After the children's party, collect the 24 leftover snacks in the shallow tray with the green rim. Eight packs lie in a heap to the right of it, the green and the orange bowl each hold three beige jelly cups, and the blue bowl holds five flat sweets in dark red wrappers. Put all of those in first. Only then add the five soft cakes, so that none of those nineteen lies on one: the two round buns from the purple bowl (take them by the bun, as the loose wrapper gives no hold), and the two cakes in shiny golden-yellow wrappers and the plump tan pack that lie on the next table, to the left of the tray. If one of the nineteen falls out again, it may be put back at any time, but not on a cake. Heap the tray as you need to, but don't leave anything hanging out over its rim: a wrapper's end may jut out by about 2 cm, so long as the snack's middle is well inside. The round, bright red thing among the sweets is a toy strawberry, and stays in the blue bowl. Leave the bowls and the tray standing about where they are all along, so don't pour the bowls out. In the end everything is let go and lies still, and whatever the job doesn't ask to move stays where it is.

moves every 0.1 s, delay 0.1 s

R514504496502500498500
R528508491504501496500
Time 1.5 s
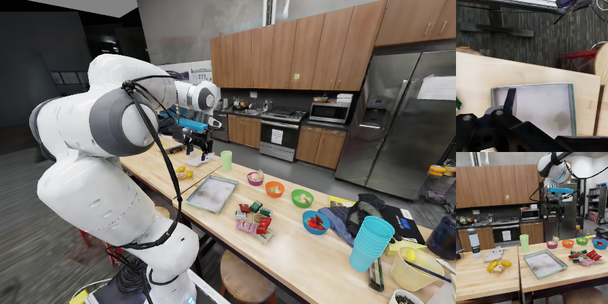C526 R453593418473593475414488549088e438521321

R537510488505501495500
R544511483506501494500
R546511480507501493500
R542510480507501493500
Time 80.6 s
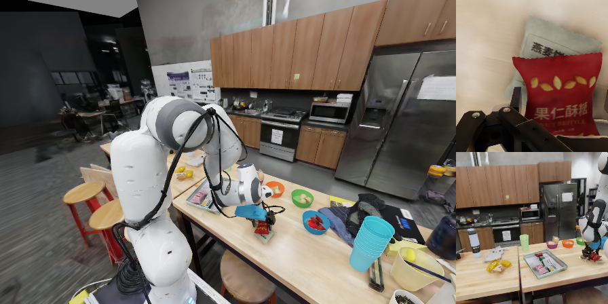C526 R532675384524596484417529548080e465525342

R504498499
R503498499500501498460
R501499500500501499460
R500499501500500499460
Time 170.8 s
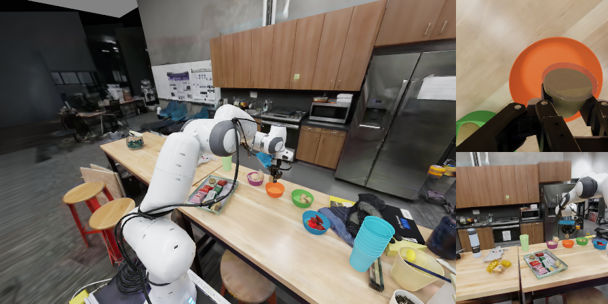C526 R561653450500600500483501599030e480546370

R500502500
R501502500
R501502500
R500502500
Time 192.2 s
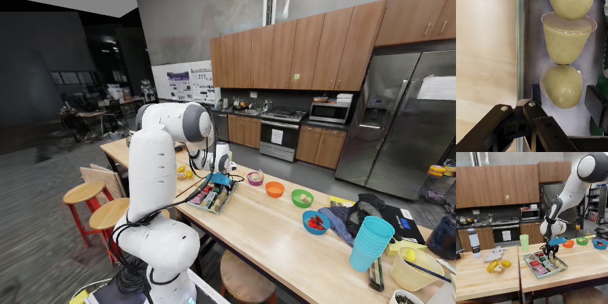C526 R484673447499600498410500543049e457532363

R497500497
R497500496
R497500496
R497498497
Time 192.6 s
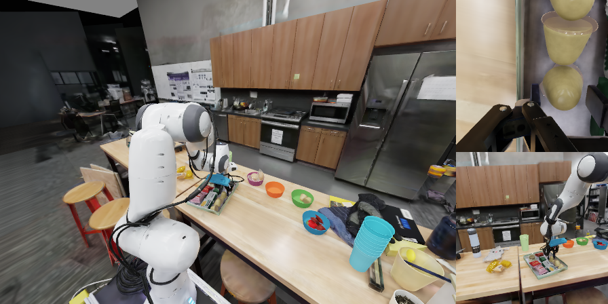C526 R483674447499600499410500543049e457532363

R498497497
R499496498
R500497499
R501477499
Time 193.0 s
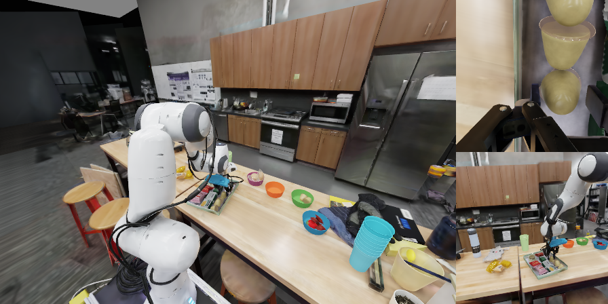C526 R483673447500600500410500543049e457531362

R501458500
R509443497499495500500
R516434495499491500500
R529446493499487501500
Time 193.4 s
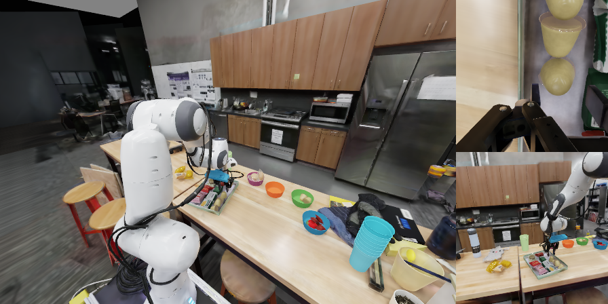C526 R484663447501600501409500542049e455528357

R540461492498485501500
R543476492498485502500
R546488493497485502500
R547493495497485503500
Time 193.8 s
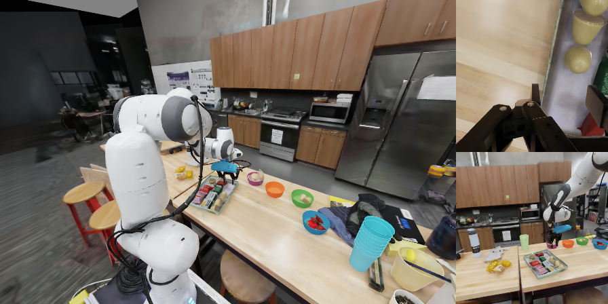C526 R496649444502600502404502528049e454525348

R544495497498486503500
R546497499498485503500
R547498500498485503500
R546499502498486503500
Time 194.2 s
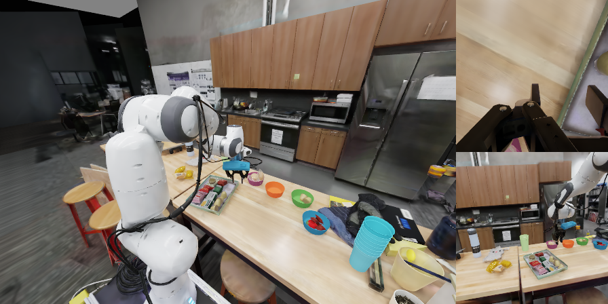C526 R507647441503600502402503517049e456525348

R548500502498485504500
R549500502498485504500
R547500502498486504500
R548500503498486504500
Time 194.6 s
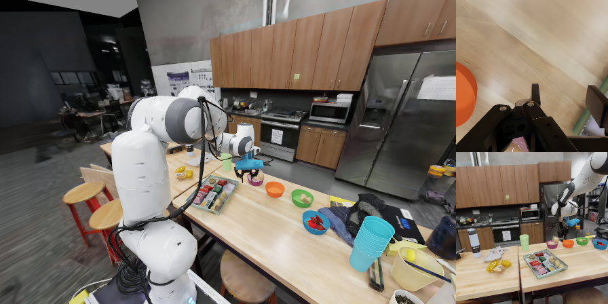C526 R522645438504600501400504503049e460526350

R548500503499485504500
R546500503499485505500
R548500503499485505500
R550500503499485504500
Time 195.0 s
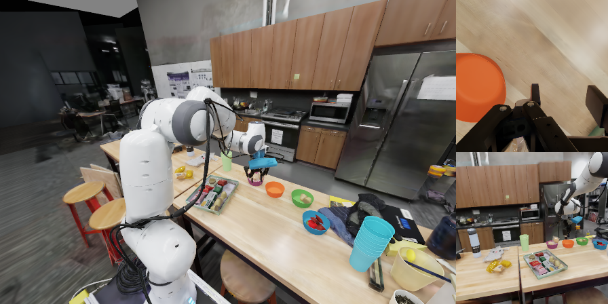C526 R534643436504600501400504491049e464528352

R548501504499486504500
R549501503499485504500
R549501503499485505500
R548501504500485505500
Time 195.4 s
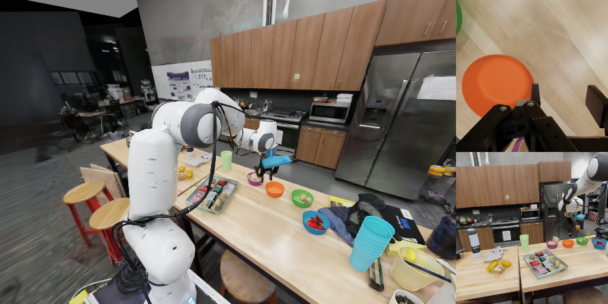C526 R547641434504600500402504478049e469530354

R550501504500485505500
R551502504500485504500
R549502504500485504500
R549503504500485504500
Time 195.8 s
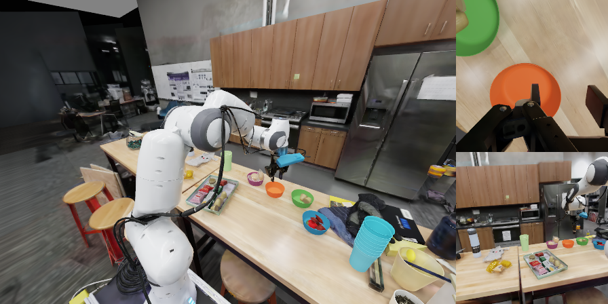C526 R563639432504600500407503464049e476535357

R550503504500484505500
R549503504500485505500
R550504504500485505500
R549505505501485504500
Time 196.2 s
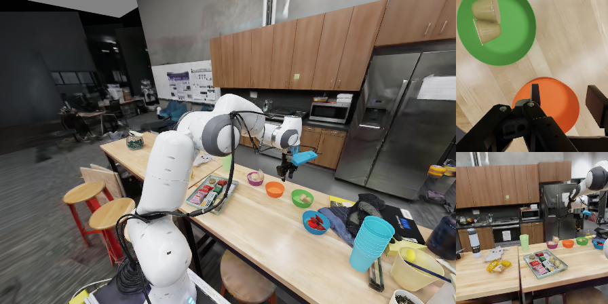C526 R574637430503600499411503454049e482539359

R546507506501486504500
R535508508501488505500
R529513509501490505500
R524516510502491505500
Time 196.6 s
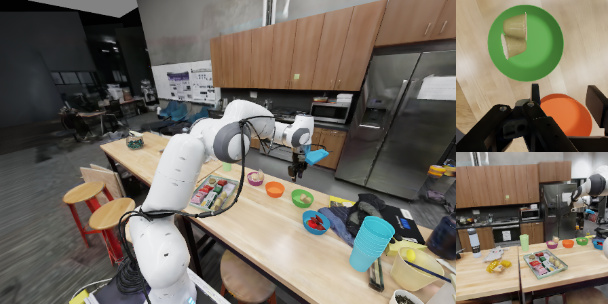C526 R586636428504600498417502445049e488545361

R520518510502492505500
R517518509502493505500
R514516508502493505500
R512514508502494504500
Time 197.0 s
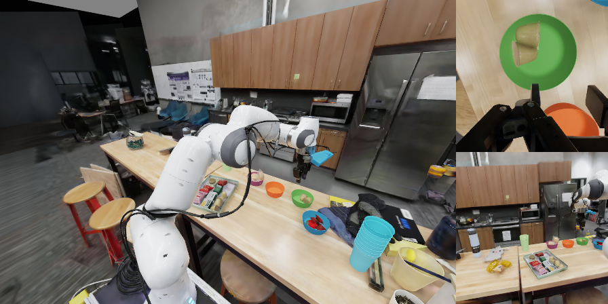C526 R592639427503600498419501441049e492549362

R511513508502494504500
R510513507502494504500
R510514507502494505500
R508513507502495505500
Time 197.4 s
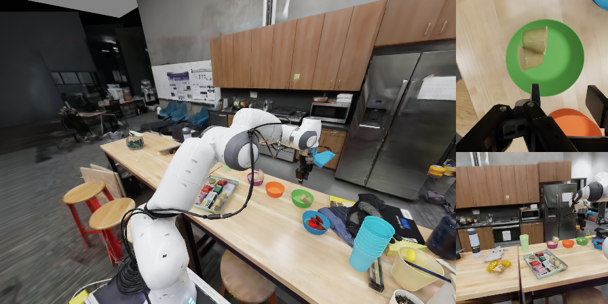C526 R595640427504600498421501438049e495552363

R506512507502496505500
R503510507503496504500
R501509508503497504500
R501509508503497504500
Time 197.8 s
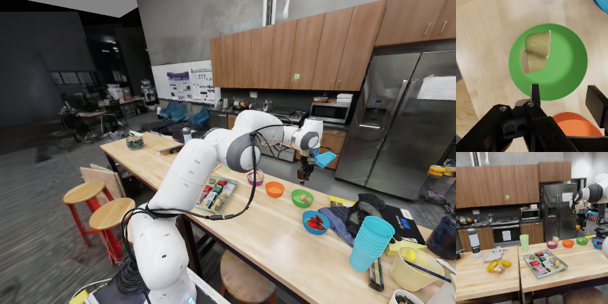C526 R596641427503600498422501438049e496554363

R501509508503497504500
R502508506502497504500
R502505504501498502500
R502501503
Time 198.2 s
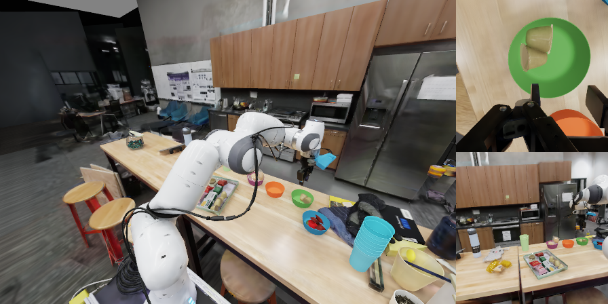C526 R596643429500600500423500436049e497556364

R501499502
R499497501
R499498500
hold
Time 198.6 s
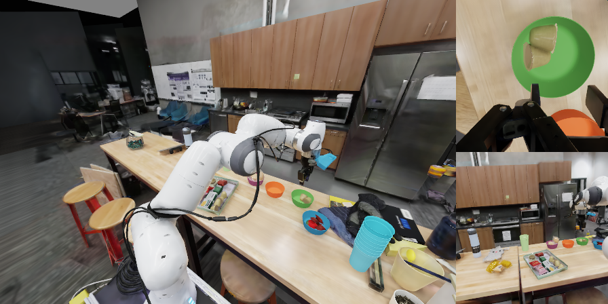C526 R597643429500600500424500435049e498557364

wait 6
R501513500
R504525502
R507537504
R510544506
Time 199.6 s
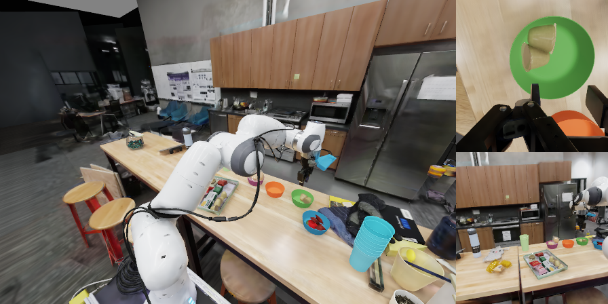C526 R596647429498600499424498435049e499559365

R510546506
R510545506
R509543506
R507542506
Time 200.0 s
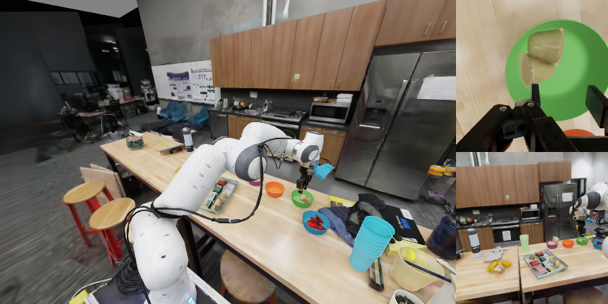C526 R597660429498600498424497436049e501564366

R506538505
R506534505
R505527505
R500500500500500500500
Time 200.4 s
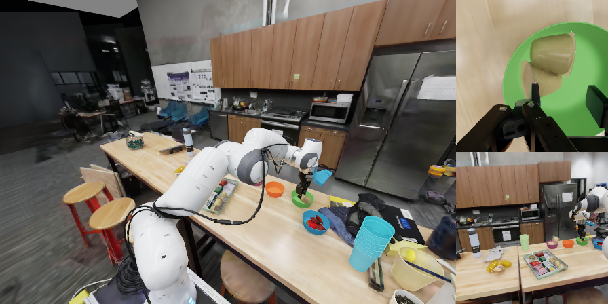C526 R598667430498600498424498435049e503567367

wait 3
R503499503501500499500
R507498506
R507500506
R507502506
R505508504
R504513503
R504517502
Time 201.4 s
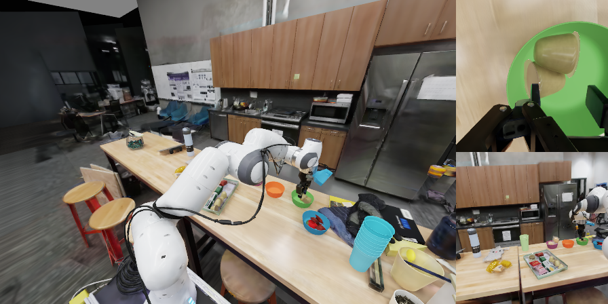C526 R598668430498600498424498435049e503568368

R504518503
R505519503
R506519504502500498500
R506514504503500497500
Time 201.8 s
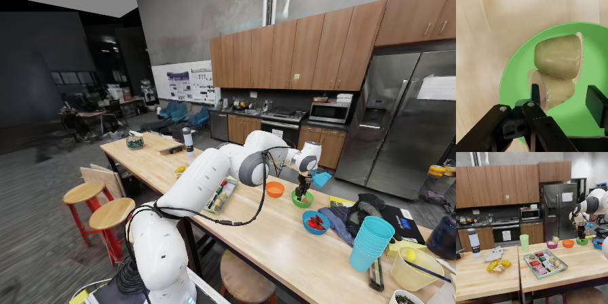C526 R597673429497600498424497435049e504570368

R506509504503500498500
R505504503502500498500
R504502503
R504501503502500498460
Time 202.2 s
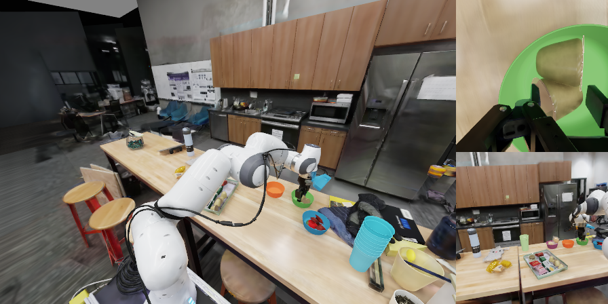C526 R598675430498600498424497435049e504571368

R504501503502500498460
R503502502502500499460
R501502501501500499462
R501502500501500500462
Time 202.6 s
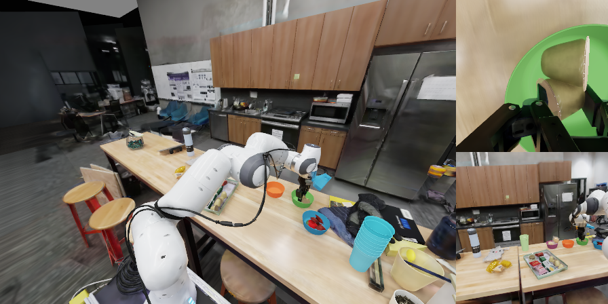C526 R599675430499600500424499436037e504571368

R500502500500500500462
R499502500
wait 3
R498498500
R497494500
R495489500
R494485501
R494479501
R494473500
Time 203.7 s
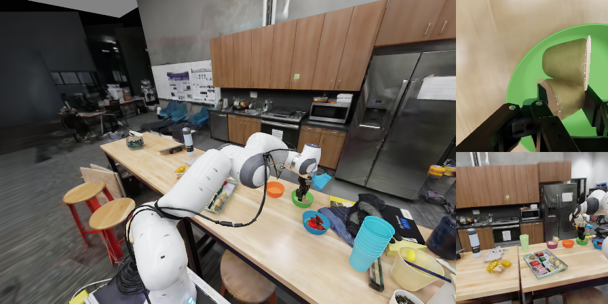C526 R599674431500600500424500435037e504571368

R494460499
R494449497
R492441496
R492437495
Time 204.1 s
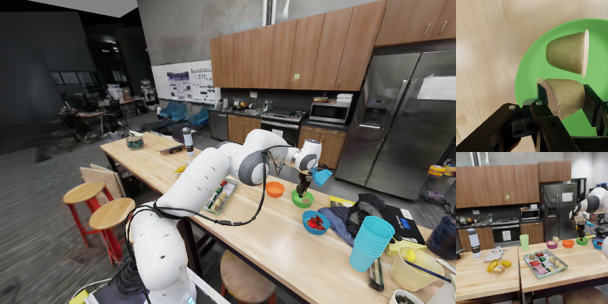C526 R599667432501600502424502435037e503568367

R492452495
R493468495
R494483495
R495491495
